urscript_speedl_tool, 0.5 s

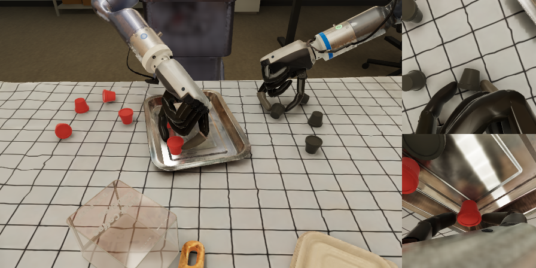R -46 336 402, -20 92 -33, 85 0 -52, 33, tips 0 95 118, -10 126 143, -23 81 103, -33 82 79, -50 83 72. L 174 346 532, 1 95 -32, -93 12 36, 29, tips 15 93 117, 37 118 140, 35 78 87, 45 82 71, 57 85 57. Camera 362, 0 62 79, 100 -1 0

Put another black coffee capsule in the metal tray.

speedl(in_tool([-0.030, -0.017, -0.060, 0.06, 0.17, 0.10]), a=5) # right
rq_move(147) # right
set_thumb([0.000, -0.001, 0.002]) # right
set_index([0.000, 0.003, 0.000]) # right
set_middle([0.000, 0.000, 0.000]) # right
set_ring([0.000, 0.000, 0.000]) # right
set_little([0.000, 0.000, 0.000]) # right
speedl(in_tool([0.028, 0.013, -0.067, -0.06, -0.11, -0.11]), a=5) # left
rq_move(230) # left
set_thumb([0.000, 0.000, 0.000]) # left
set_index([0.000, 0.000, 0.000]) # left
set_middle([0.000, 0.000, 0.000]) # left
set_ring([0.000, 0.000, 0.000]) # left
set_little([0.000, 0.000, 0.000]) # left
